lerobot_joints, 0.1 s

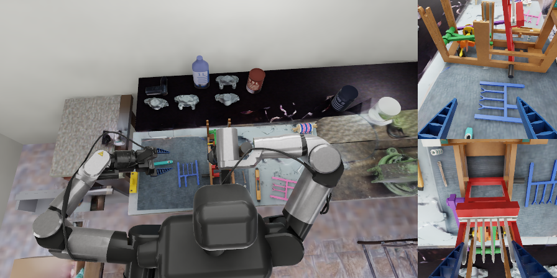R joints -123 -58 81 -118 73 -82 -1, 325 -56 206, 22 0 -98, -1 100 -1, 59. L joints -31 94 -36 -107 -25 -53 -2, 344 178 151, 15 -86 -50, -99 -17 0, 72. Camera 21 -1 1133, 39 -1 -92, -6 -100 -2
{"right_j1.pos": -123.2, "right_j2.pos": -58.3, "right_j3.pos": 81.4, "right_j4.pos": -118.2, "right_j5.pos": 73.1, "right_j6.pos": -82.5, "right_j7.pos": -1.4, "right_grip.pos": 58, "left_j1.pos": -31.2, "left_j2.pos": 94.1, "left_j3.pos": -36.4, "left_j4.pos": -107.0, "left_j5.pos": -25.1, "left_j6.pos": -52.6, "left_j7.pos": -1.5, "left_grip.pos": 71}

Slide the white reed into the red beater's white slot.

{"right_j1.pos": -123.2, "right_j2.pos": -58.3, "right_j3.pos": 81.4, "right_j4.pos": -118.2, "right_j5.pos": 73.1, "right_j6.pos": -82.5, "right_j7.pos": -1.4, "right_grip.pos": 24, "left_j1.pos": -31.2, "left_j2.pos": 94.1, "left_j3.pos": -36.4, "left_j4.pos": -107.0, "left_j5.pos": -25.1, "left_j6.pos": -52.6, "left_j7.pos": -1.5, "left_grip.pos": 71}
